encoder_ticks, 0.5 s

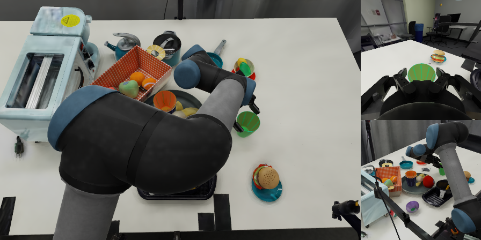R joints -205 -40 75 -91 -149 128, 566 -346 87, -62 -66 -42, -73 68 1, 85. Camera 197 -115 811, 46 0 -89, 0 -100 0
-280,1593,2904,1012,348,3503,85

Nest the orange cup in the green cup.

-207,1418,3023,820,513,3228,85
